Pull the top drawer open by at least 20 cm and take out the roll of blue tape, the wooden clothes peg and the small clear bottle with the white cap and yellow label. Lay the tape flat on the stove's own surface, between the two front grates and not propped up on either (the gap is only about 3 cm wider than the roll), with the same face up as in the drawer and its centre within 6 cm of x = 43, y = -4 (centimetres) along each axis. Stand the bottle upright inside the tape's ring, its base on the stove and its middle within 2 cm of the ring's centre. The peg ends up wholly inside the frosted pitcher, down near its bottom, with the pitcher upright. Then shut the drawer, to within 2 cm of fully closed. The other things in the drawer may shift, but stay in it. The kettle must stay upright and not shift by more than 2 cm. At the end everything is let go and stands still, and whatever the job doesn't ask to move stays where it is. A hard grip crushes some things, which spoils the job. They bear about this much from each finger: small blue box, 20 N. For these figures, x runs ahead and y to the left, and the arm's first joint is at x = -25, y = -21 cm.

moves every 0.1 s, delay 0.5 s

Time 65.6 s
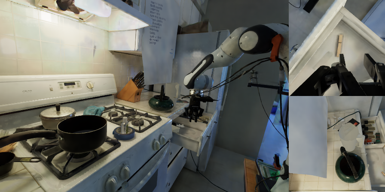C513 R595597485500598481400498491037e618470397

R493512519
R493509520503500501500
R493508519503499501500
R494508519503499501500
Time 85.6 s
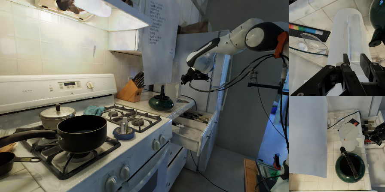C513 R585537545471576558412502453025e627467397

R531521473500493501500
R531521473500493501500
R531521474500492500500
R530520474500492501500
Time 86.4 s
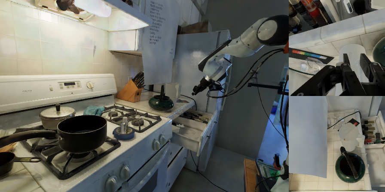C513 R608557531466579551419503442025e636462393

R528519476500492502500
R527518476500492502500
R527518477500492502500
R528519478500492502500
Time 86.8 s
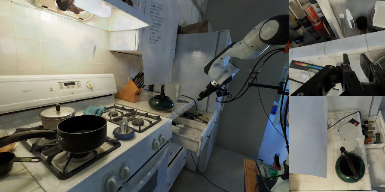C513 R617565526465581548422503438025e639462393

R528519479500492502500
R529521480500493502500
R530523482501493502500
R530524483501493502500
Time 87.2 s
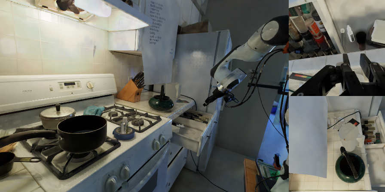C513 R628574520463582544426503433025e642462394

R527528486501493502500
R524532488500492502500
R521534491500492502500
R515538495501493502500
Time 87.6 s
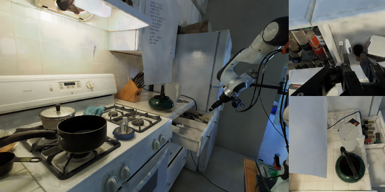C513 R637581513461583540430502428025e645462395

R510541500501493501500
R506543505501493501500
R499544512501493502500
R494545517502493502500
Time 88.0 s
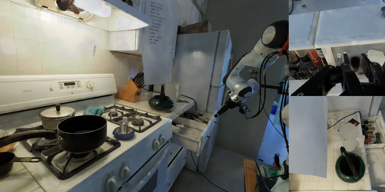C513 R646591507459584536435501424025e647464398

R492544521502493502500
R487533524502495502500
R484522527503497503500
R480510530504499503500
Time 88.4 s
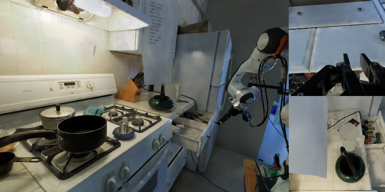C513 R650604502458585531440500420025e648468404

R478502530504499503500
R472498534504500502500
R465497537503501502500
R468497534503502502500
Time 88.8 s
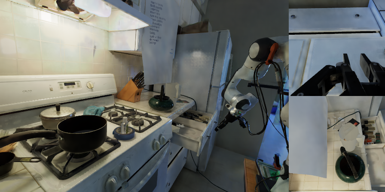C513 R648617503457586527445499416025e647476413

R462498537502502502500
R456497541502501502500
R451497544502501502500
R449497546502501502500
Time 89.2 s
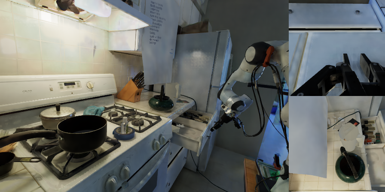C513 R642619508456586527447499415025e646479416

R448498547502501502500
R449498546502501502500
R450498545
R451498545
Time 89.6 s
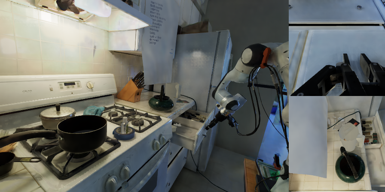C513 R634619514456586527447499415025e642482418

R452498544
R452498544
R451498544
R454498543
